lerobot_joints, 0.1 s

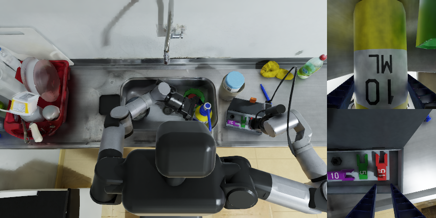R joints 34 -82 -38 -130 -80 78 -53, 246 -436 173, 25 -6 -97, -22 -97 0, 29. L joints -68 17 -66 -50 136 58 7, 331 -189 113, -30 -84 -45, 94 -34 0, 88. Camera -18 29 1218, 33 0 -94, -1 -100 0
{"right_j1.pos": 34.1, "right_j2.pos": -81.6, "right_j3.pos": -38.2, "right_j4.pos": -130.3, "right_j5.pos": -79.7, "right_j6.pos": 78.3, "right_j7.pos": -52.7, "right_grip.pos": 28, "left_j1.pos": -67.6, "left_j2.pos": 17.2, "left_j3.pos": -66.3, "left_j4.pos": -49.6, "left_j5.pos": 135.6, "left_j6.pos": 57.8, "left_j7.pos": 6.9, "left_grip.pos": 85}

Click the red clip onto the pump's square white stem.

{"right_j1.pos": 34.1, "right_j2.pos": -81.6, "right_j3.pos": -38.2, "right_j4.pos": -130.2, "right_j5.pos": -79.7, "right_j6.pos": 78.4, "right_j7.pos": -52.9, "right_grip.pos": 29, "left_j1.pos": -67.6, "left_j2.pos": 17.2, "left_j3.pos": -66.3, "left_j4.pos": -49.6, "left_j5.pos": 135.6, "left_j6.pos": 57.8, "left_j7.pos": 6.9, "left_grip.pos": 46}
